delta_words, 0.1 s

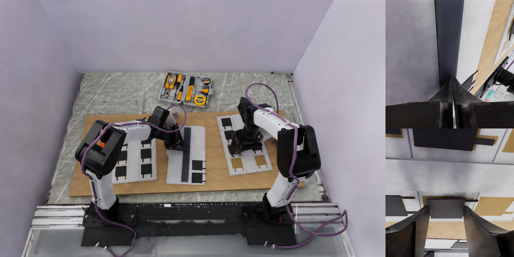R 212 926 445, 2 100 -5, 24 -5 -97, 43. L -14 932 444, 71 70 9, 70 -71 5, 0. Camera 964, 2 86 50, 100 -2 0

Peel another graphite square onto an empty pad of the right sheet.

R right 1 up 8 away 6 tipaway 2 cw 5 tipleft 1 close 10 L left 4 down 8 near 2 tipnear 1 ccw 1 tipleft 2
